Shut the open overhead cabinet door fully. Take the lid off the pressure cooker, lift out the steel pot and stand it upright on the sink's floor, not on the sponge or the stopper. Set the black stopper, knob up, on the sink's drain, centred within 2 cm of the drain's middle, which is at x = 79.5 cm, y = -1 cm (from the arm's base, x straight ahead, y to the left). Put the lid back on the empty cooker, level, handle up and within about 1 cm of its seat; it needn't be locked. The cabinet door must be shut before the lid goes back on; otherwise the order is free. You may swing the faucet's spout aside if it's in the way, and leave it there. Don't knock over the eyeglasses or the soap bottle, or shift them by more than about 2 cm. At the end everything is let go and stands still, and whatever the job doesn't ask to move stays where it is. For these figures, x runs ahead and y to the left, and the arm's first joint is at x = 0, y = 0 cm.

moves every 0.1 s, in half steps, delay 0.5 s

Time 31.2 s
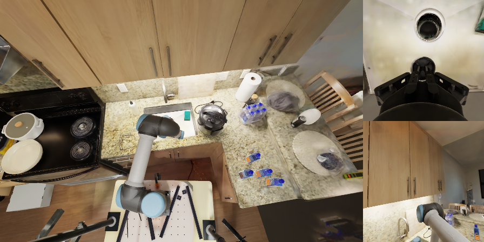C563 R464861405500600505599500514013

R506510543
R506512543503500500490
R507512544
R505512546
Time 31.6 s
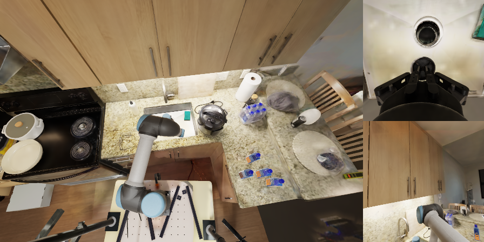C563 R465861410499600507599500514013

R503512534
R502512536
R502512536
R502512538
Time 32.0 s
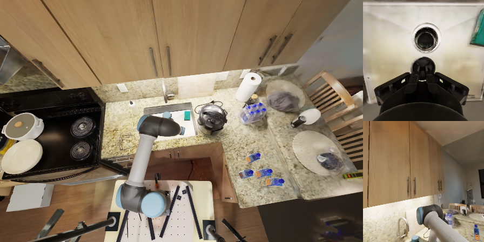C563 R466861416499600508599500514013

R502512541
R500512543
R500514545
R500514545
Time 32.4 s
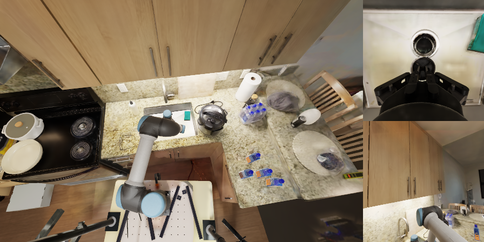C563 R466861421499600508599500514013

R499514533
R499514533
R496514532497500500490
R495514537494500500490
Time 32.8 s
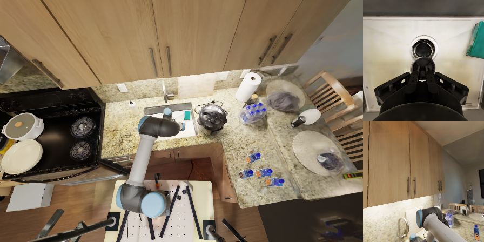C563 R466862427499600508599500514013

R493514541494500500490
R495514537494500500490
R494518529492500499490
R496522522490500498490
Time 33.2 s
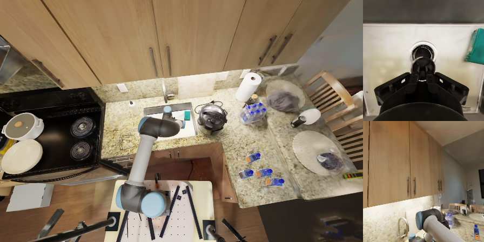C563 R466862432499600508599500514013

R496526514487500498490
R498528507487500498490
R498526501490500498527
R500522497493500498527
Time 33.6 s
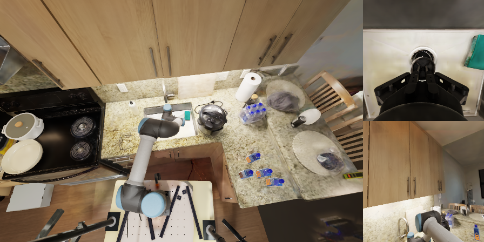C563 R465862437499600506599500515013

R500518497494500500527
R502514496497500500527
R500512494497500500518
R500512494
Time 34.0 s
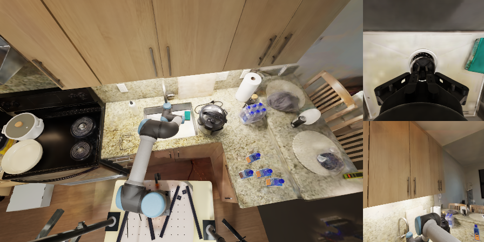C563 R465864439500600502599500515013

R500510494
R500508497
R500506497
hold
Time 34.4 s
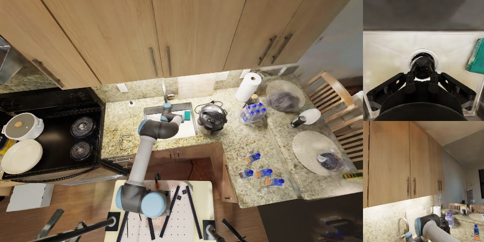C563 R465865439500600500599500515040

hold
hold
hold
R500490500508500501500
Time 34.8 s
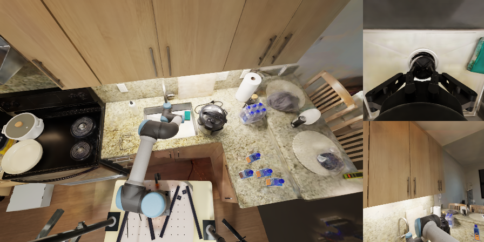C563 R465866438500600499599500515040

R500484497515500502500
R502474490521500503500
R505464485524500503500
R508462485522500504500
R508462479518500503509
